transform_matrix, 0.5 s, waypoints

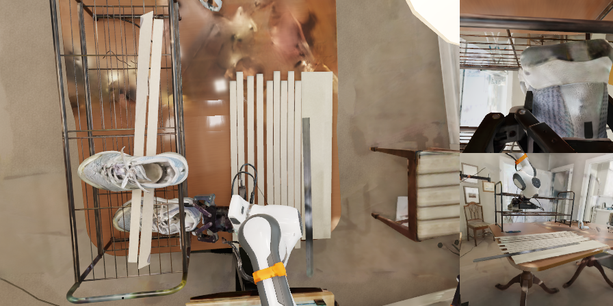R 517 294 224, -7 89 -45, -100 -8 0, 72. Camera 792 244 1122, -9 -9 -99, 0 -100 9
matrix: 0.037 -0.997 -0.071 0.517 -0.447 -0.080 0.891 0.294 -0.894 -0.001 -0.449 0.224; gripper: 0.072

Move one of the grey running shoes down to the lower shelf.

matrix: 0.019 -0.999 -0.041 0.510 -0.456 -0.045 0.889 0.336 -0.890 0.002 -0.456 0.207; gripper: 0.032
